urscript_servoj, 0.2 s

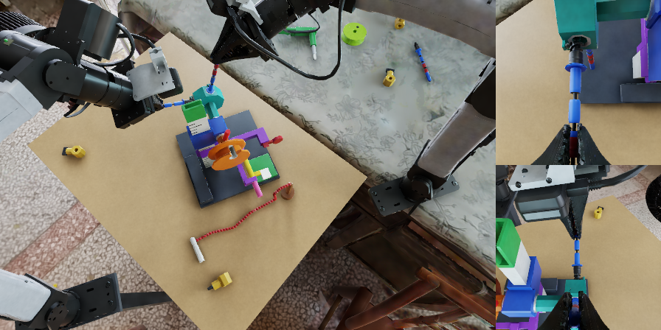R joints 35 98 92 -40 -46 -38, 289 -45 283, -1 87 -50, 100 3 2, 7. L joints -43 100 95 -58 11 46, 285 89 203, 18 -43 -88, -98 -1 -20, 7. Camera -83 15 709, 36 -10 -93, -32 -95 -2
servoj([0.6127, 1.7024, 1.5992, -0.6934, -0.8003, -0.6602]) # right
rq_move(235) # right
servoj([-0.7582, 1.7451, 1.6499, -1.0196, 0.1881, 0.8001]) # left
rq_move(236) # left

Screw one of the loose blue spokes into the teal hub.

rq_move(243) # right
servoj([-0.7679, 1.7581, 1.6594, -0.9751, 0.2279, 0.7983]) # left
rq_move(255) # left
